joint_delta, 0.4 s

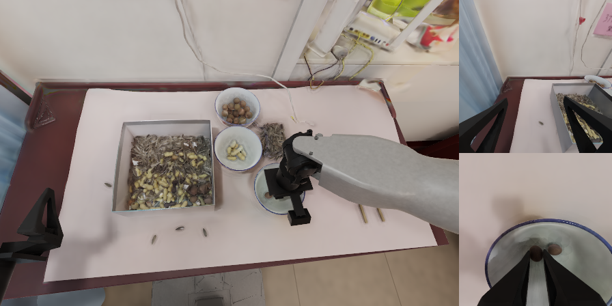R joints -52 -53 91 105 37 34 74, 408 -201 42, -14 -12 -98, -7 99 -11, 21. L joints -43 4 11 -135 9 11 6, 378 295 244, 99 1 -14, 1 -100 0, 89. Camera 298 3 603, 38 -11 -92, -6 -99 10

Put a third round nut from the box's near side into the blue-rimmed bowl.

R491505491517470481531511 L500500500500500500500499
